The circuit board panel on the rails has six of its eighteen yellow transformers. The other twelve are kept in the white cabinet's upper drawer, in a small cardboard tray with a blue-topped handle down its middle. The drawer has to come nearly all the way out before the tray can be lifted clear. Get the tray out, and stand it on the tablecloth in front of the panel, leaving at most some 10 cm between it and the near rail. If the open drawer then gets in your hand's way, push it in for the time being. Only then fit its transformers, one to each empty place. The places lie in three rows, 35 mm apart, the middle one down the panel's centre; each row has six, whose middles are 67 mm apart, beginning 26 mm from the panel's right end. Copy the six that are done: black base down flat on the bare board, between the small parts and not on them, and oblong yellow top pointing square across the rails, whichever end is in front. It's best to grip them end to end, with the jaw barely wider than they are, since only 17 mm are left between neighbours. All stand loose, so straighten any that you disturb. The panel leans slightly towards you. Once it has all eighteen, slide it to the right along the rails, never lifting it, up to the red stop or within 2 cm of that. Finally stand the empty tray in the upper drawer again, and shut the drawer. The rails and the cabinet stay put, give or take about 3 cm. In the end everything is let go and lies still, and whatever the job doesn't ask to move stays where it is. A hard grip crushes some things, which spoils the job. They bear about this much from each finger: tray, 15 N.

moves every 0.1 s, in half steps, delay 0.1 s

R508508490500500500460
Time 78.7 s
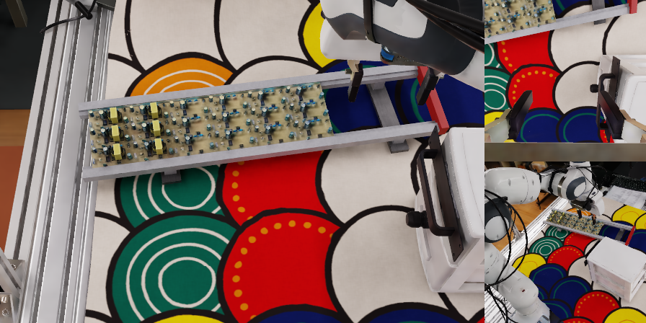C558 R552660373498600498600502498080e554557261

R516516480500500500460
R533530465502498500460
R541534457504498498476
R539534457504498498489
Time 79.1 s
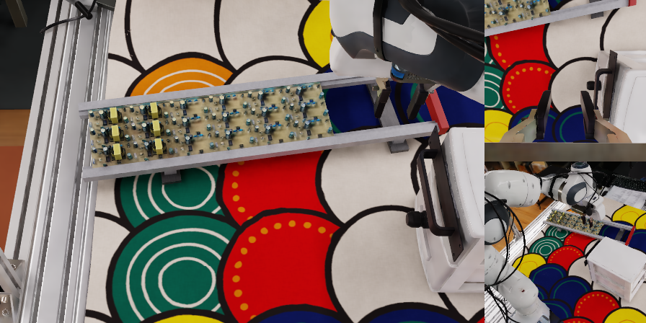C558 R557665368498600498600502499030e554557259

R533530461
R531528465
R531526469
R524520474
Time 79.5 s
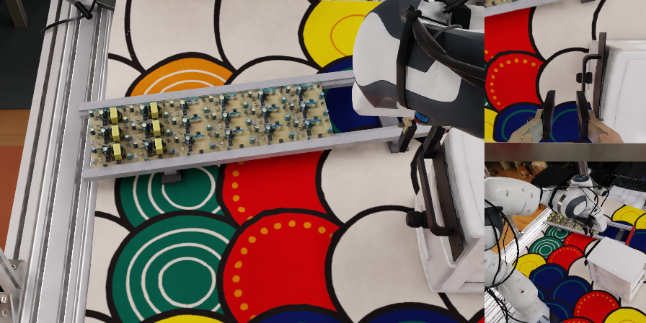C558 R563672360499600499600501499023e555556254

R514512482
R512508486502498498500
R512508488
R512508488
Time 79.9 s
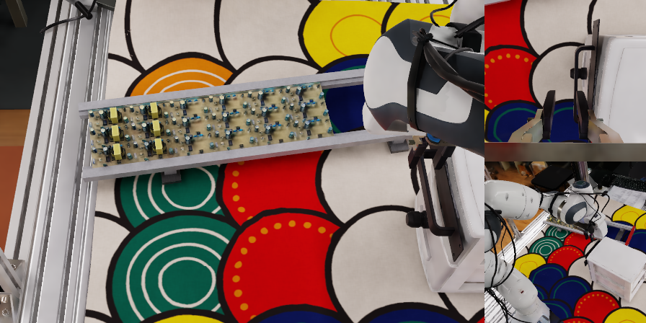C558 R566674356499600499600501500023e555556252

R512508488
R510506490
R510506490
R510506490
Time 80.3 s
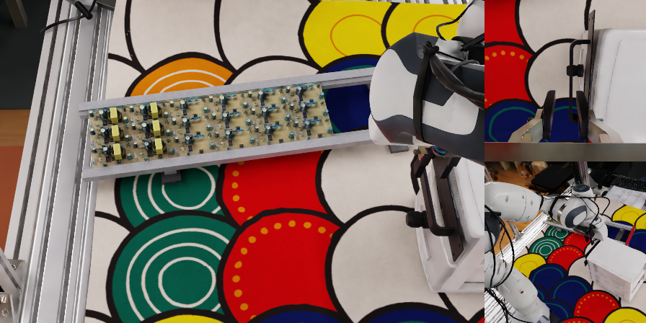C558 R568676354499600499600501500023e556556252

R506504494
hold
hold
hold
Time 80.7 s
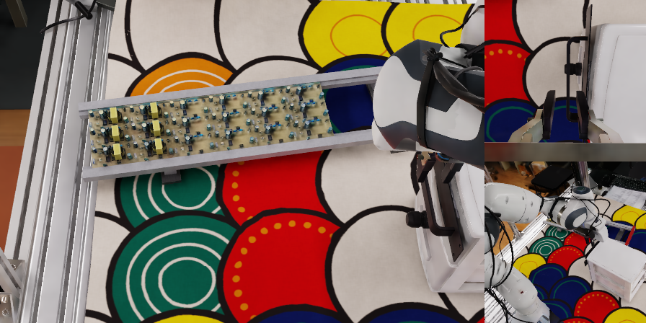C558 R569677353500600500600500500023e556556252

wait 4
R500518500
R500536500
R500550500
R500550502
R490534502
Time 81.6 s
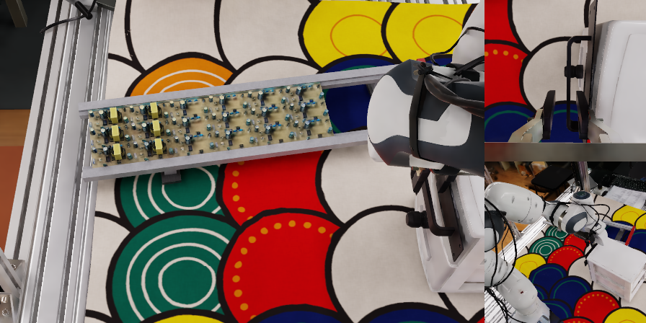C558 R569684352500600500600500500023e556556255

R480524502
R454510503
R434504503
R450502501
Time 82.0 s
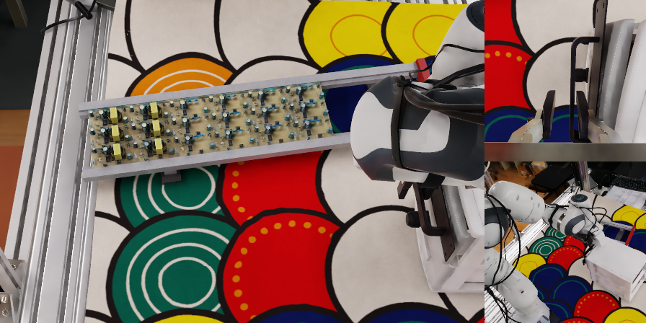C558 R563688353500600500600500500023e555557258

R454500499
R450500499
R430500501
R426500501
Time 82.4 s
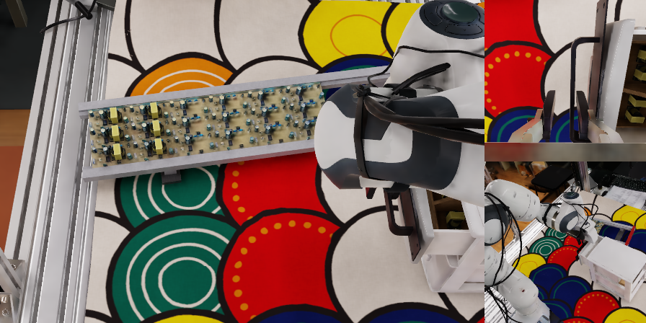C558 R552688353500600500600500500023e554557258

R434500501
R436500501
R434500503
R442500503
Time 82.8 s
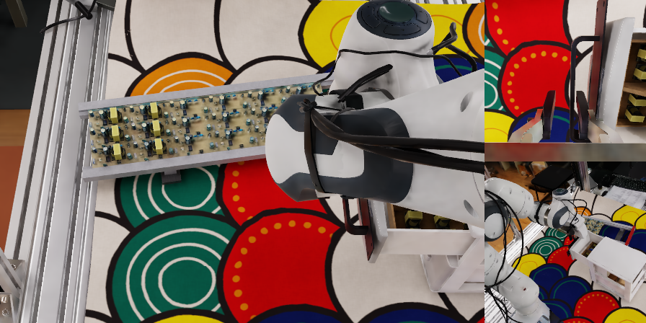C558 R538688352500600500600500500023e551557259

R450502503
R458502501
R476500502
R480500502
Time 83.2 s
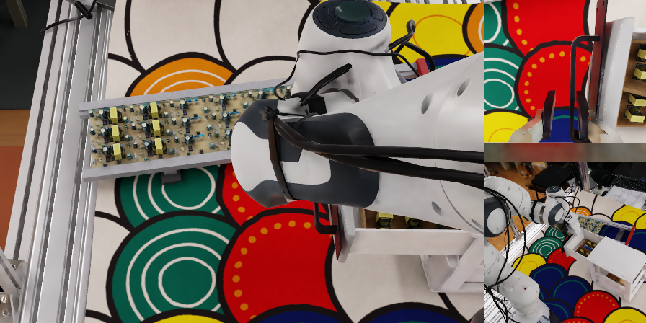C558 R528688352500600500600500500023e550557260

R480500502
R476502502
R480502502
R484502502
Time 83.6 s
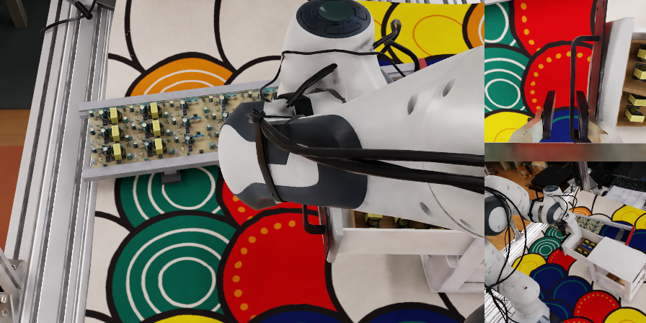C558 R525688352500600500600500500023e549557260

R484500502
R482500502
R486500502
R492502502
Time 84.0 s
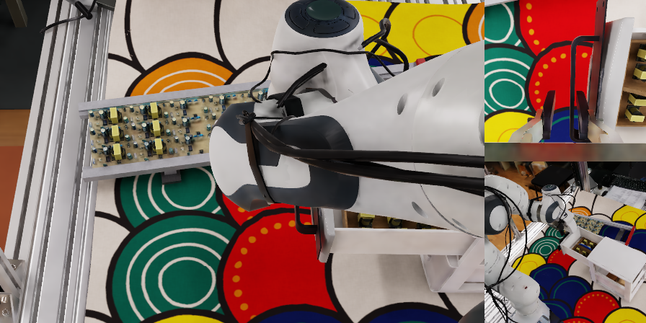C558 R522688352500600500600500500023e549557261

hold
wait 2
R502484502
R508466500
R514436498502494500500
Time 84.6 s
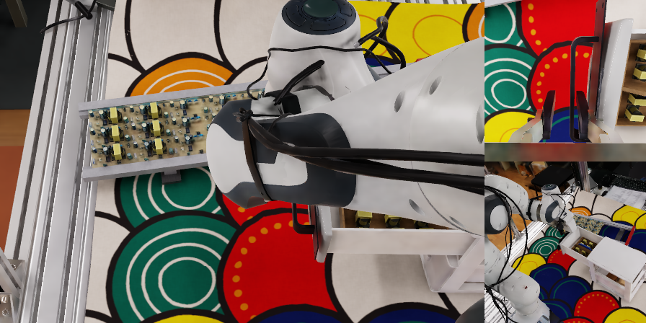C558 R522685353500600500600500500023e549557258

R518422496500490500500
R522450496500478500500
R528486499498466500500
R534512501500462500500
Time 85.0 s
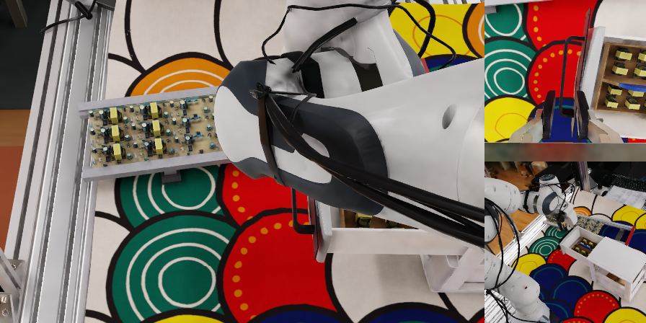C558 R526675352500600500599500517023e551556251

R534506501500462500500
R532498501500462500500
R532500497500462500500
R534500497500462500500
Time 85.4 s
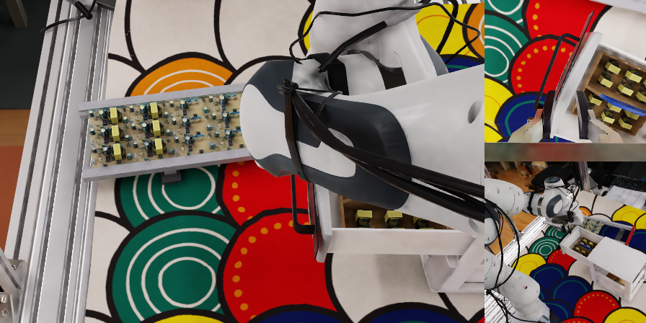C558 R533676353500600500590500544023e552556251

R534502497500462500500
R534502501502464500500
R534502499502464500500
R534502499500462500500
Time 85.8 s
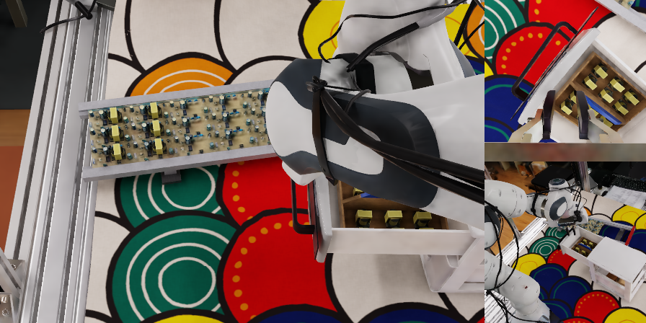C558 R539676353500600500576500565023e554556250

R534500499500462500500
R534500499500462500500
R534502497500462500500
R532502497500462502500
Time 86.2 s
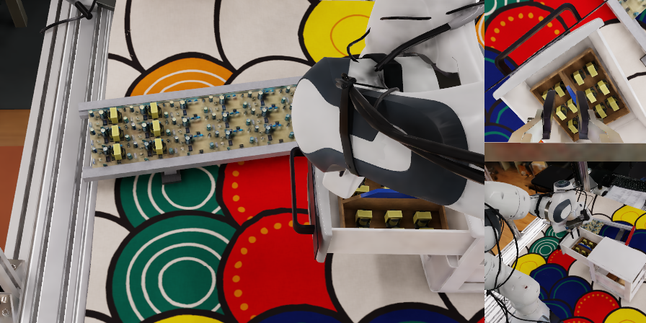C558 R547676353500600500555500584023e556556250

R532502499500462502500
R534500501500462500500
R532500499500466500500
R518500498500480500500
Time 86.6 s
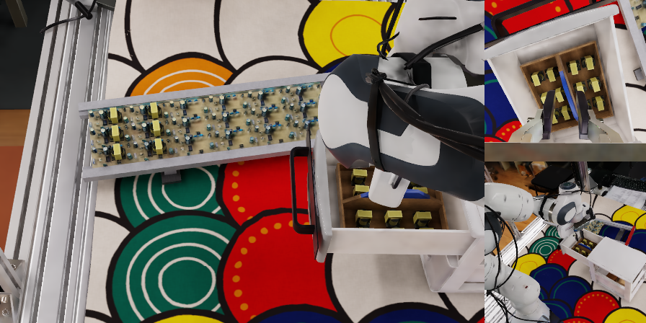C558 R554677353500600500526500597023e557556250

R514500498500482500500
R514500500502480500500
R520500498500482500500
R518500498500484500500
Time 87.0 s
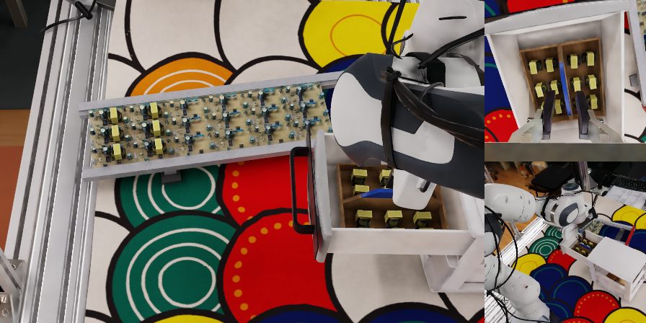C558 R558677353500600500513500599023e558556250

R512500498500484500500
R514500500500482500500
R514500500500484500500
R508500500500494500500
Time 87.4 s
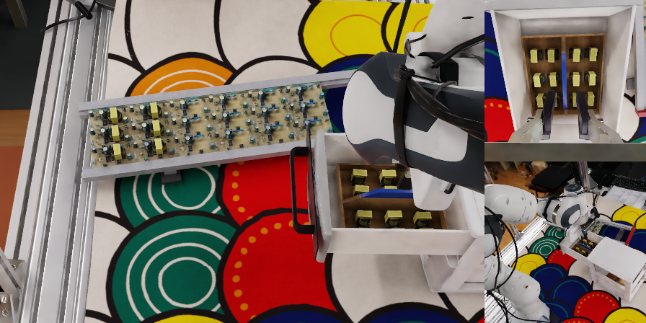C558 R560677353500600500501500600023e559556250

hold
hold
hold
R500514500
R500530500
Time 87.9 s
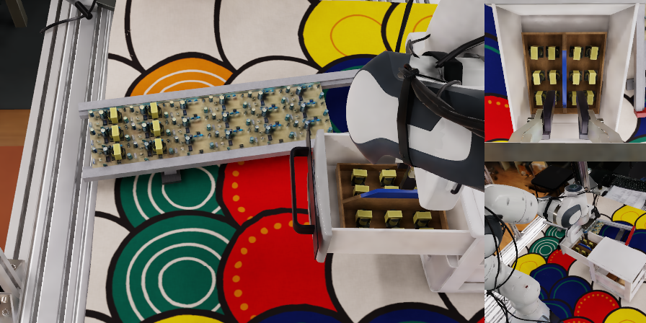C558 R560677353500600500501500600023e559556250

R500546500
R500550500
R498540500
R498532500
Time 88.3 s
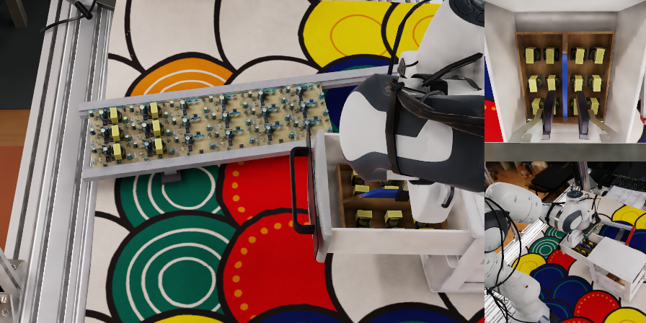C558 R560686353500600499501501600023e558556256

R498520500
R500514500
R500506500502498500484
R500502500502498500484
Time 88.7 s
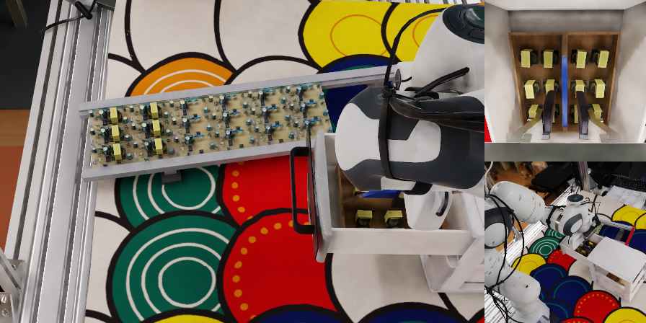C558 R560690353500600500501500600019e557557259

R500500500500500500493
hold
hold
hold
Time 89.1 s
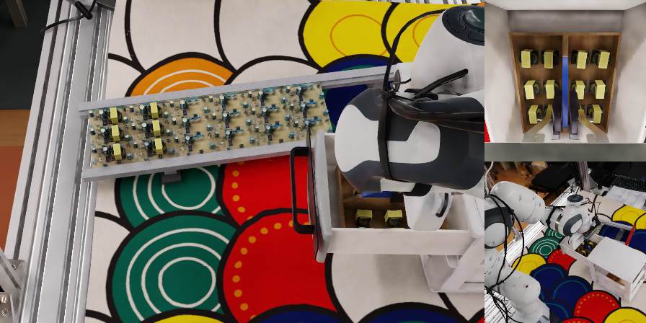C558 R560690353500600500501500600006e557557259

R496490500500500500507
R492482500
R482470502
R474466501
R482450502
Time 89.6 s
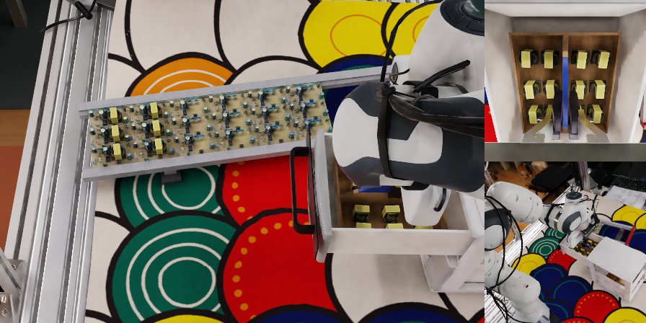C558 R558686353500600500500500600006e558556256

R492436498
R502424498
R502424496
R500438498
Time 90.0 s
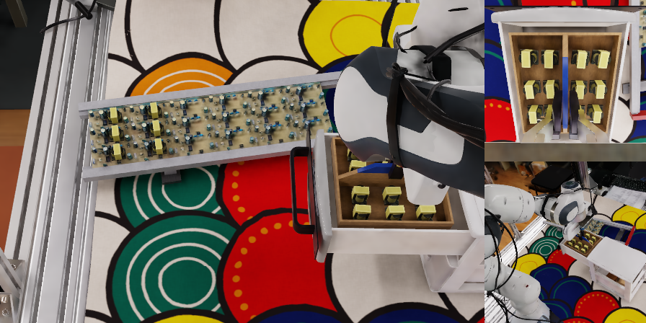C558 R556673353500600500500500600006e559556247

R500448498
R500474498
R500492498
hold
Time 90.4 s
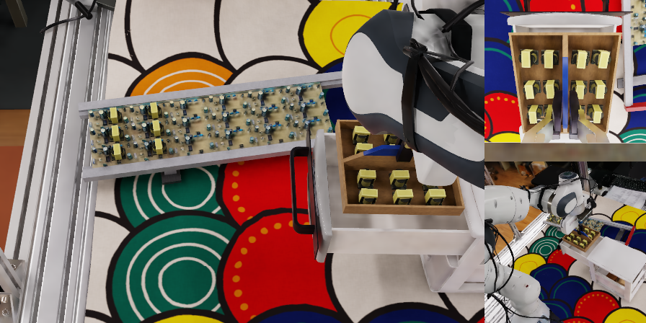C558 R556664353500600500500500600006e560557242

hold
hold
hold
hold
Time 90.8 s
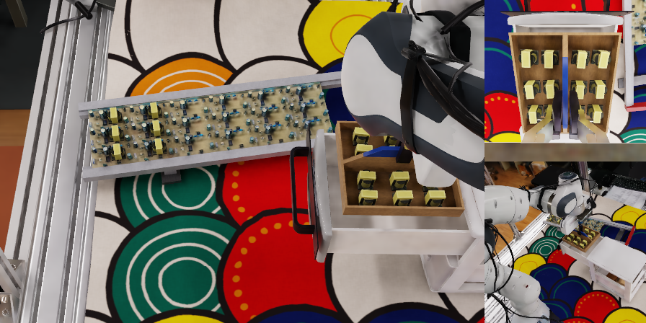C558 R556664353500600500501500600006e559557242

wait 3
R486500502500506500500
R474500503500514500500
R446500505500524502500
R432500507500530502500
R448498505500522500500
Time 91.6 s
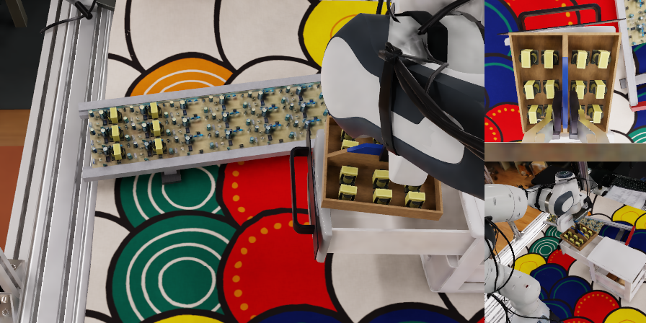C558 R549664354500600500514500599006e558557243

R450500503500522500500
R444498505500530502500
R444500505500522500500
R444500505500522500500
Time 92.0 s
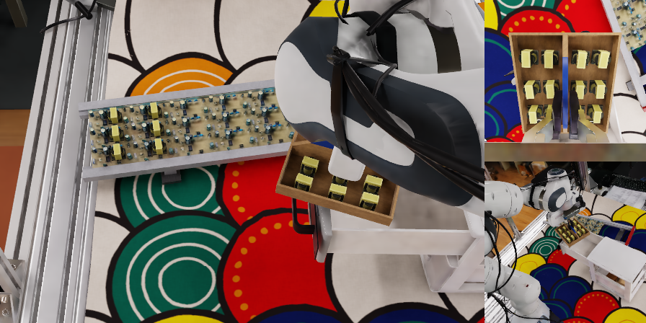C558 R537664354500600500532500595006e556556245

R444498505500530500500
R448498503500522500500
R442498503498524500500
R444500505498532502500
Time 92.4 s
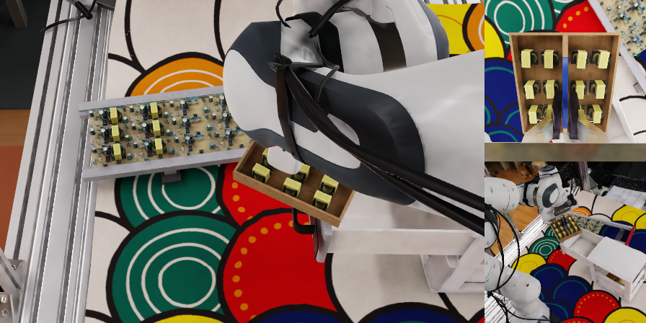C558 R526664355500600501549499587006e554556248

R448498505500522500500
R444498503500522500500
R444498505500530500500
R448498505500522500500
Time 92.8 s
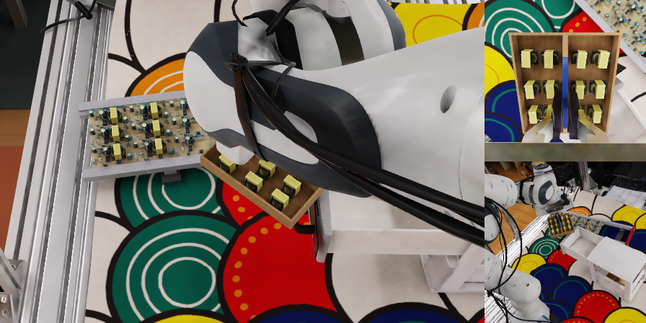C558 R514664356500600501568499573006e551556252

R444500503498524500500
R444498505498532502500
R448496503500522500500
R448506501500524500500
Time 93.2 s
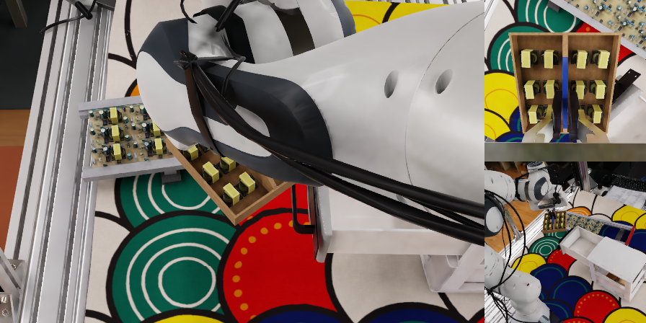C558 R501665357500600501580500560006e548557257

R452514503500534500500
R444534507500536500500
R448552505498532500500
R472542505500522500500
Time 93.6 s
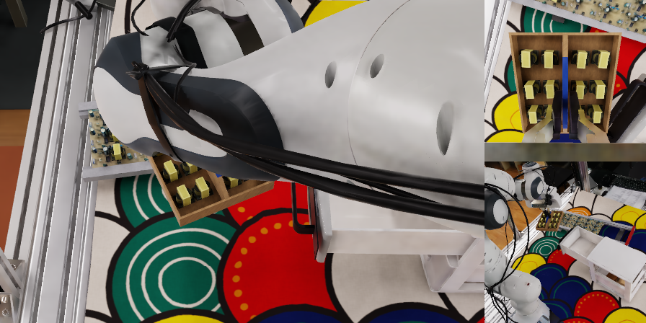C558 R492670357500600500591500541006e545557262

R488544504500518500500
R494552502500518498500
R496574500500518500500
R494554502502512500500
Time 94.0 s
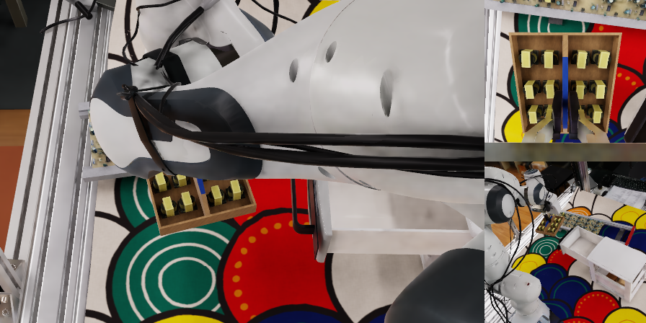C558 R489683358500600499597500525006e542560270

R500544500502510500500
R502548500502514498500
R500574500500516500500
R498558502500510500500
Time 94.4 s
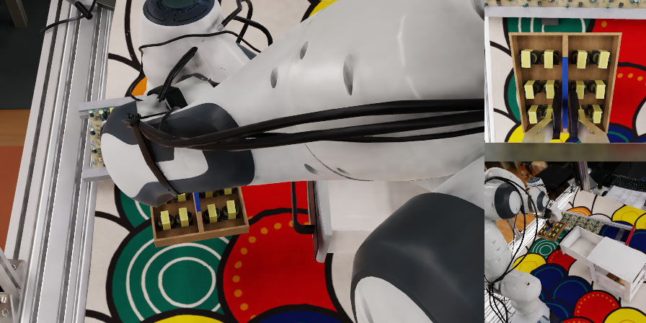C558 R489693357500600500598500517006e540562276

R500546504
R500542502
R500558500
R502552502
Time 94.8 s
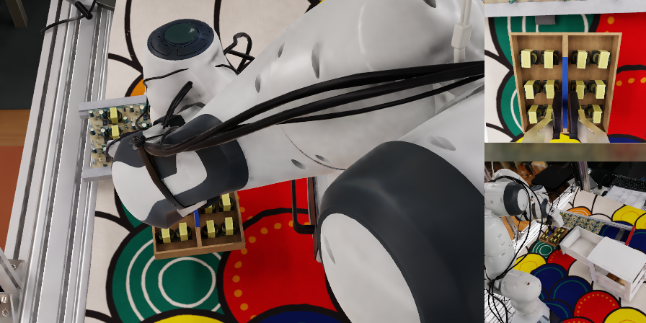C558 R489704357500600500599500515006e538565284

R502526504
R500516502
R498520502
R500524502
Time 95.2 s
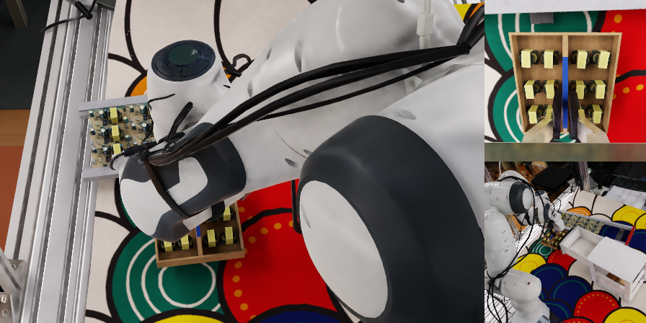C558 R489712357500600500599500515006e536569289

R502518504
R502510502
R500510502
R500514500
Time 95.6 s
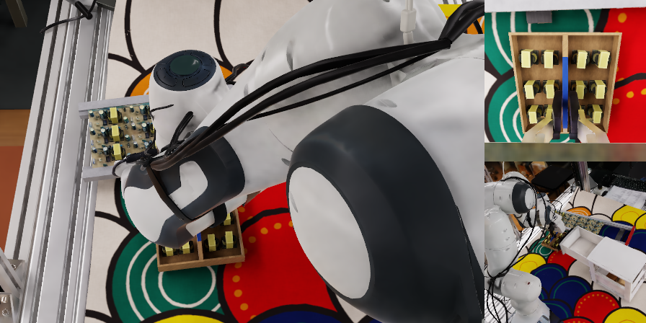C558 R489714357500600500599500515006e535570292

R500516502
R502508502
hold
hold
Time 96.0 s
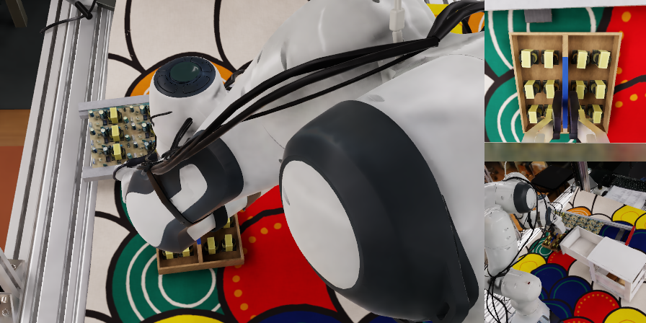C558 R489717357500600500599500515006e535571293

hold
R502500502500500500514
R500500502500500500512
R500500500500500500506
hold
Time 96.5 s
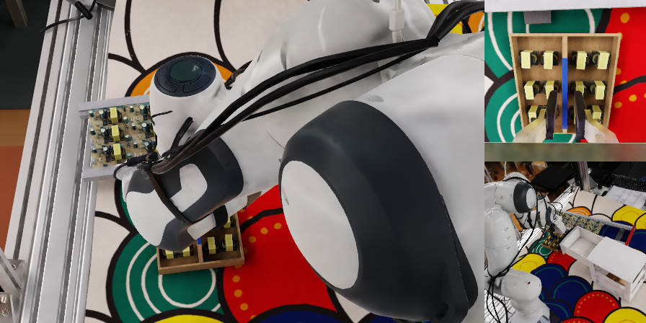C558 R489717358500600500599500514018e535571293

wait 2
R500484500
R500466500
R500428498
R500402496
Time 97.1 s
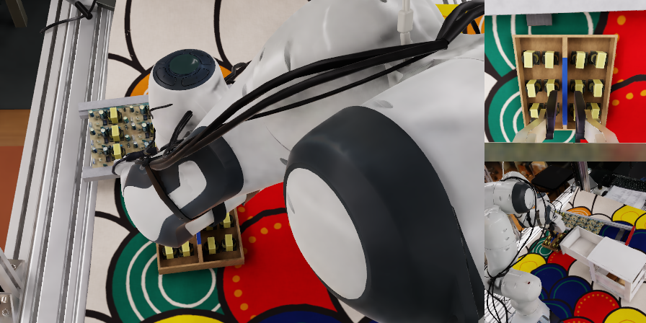C558 R489712358500600500599500514018e536569289

R512392494
R524398494
R548440497500506500500
R564472497500512500500
